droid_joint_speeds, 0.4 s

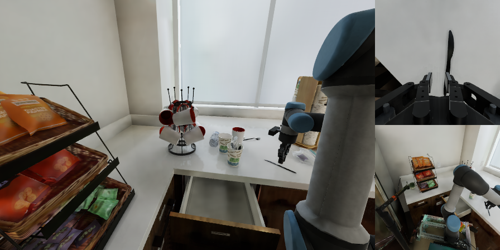R joints -251 -78 115 -127 -90 -66, 294 -432 61, 0 0 -100, -9 -100 0, 25. Camera 203 411 504, 64 -69 -34, -74 -68 0

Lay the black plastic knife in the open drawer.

[-0.02, 0.05, -0.01, -0.04, 0.00, 0.03, 0.70]
